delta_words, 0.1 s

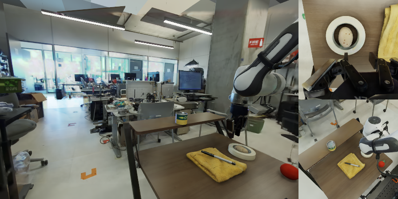R 449 273 594, -1 100 3, -89 1 -45, 50. Camera 368, 1 17 99, 100 -3 0

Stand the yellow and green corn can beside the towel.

R left 59 up 41 away 9 cw 1 open 1
